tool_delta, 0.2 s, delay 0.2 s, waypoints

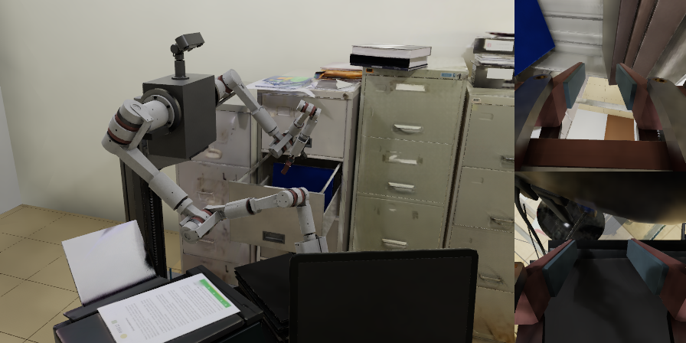R 185 809 1114, 19 90 -39, -89 -1 -46, 57. L 129 725 2016, -37 88 30, -35 17 -92, 37. Camera 1007, 0 34 94, 100 0 0

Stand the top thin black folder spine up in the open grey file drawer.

R479500490500500499499 L501499499500499499501
